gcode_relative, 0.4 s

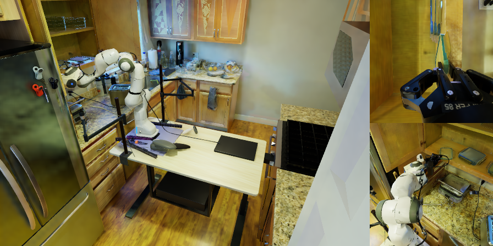R 643 244 518, 95 -31 -3, -2 1 -100, 13. Camera -1023 1468 1090, 32 -80 -50, -93 -38 0

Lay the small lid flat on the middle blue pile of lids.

G91 G1 X9.4 Y-37.5 Z38.6 A0.5 B0.3 C0.0 S0.2
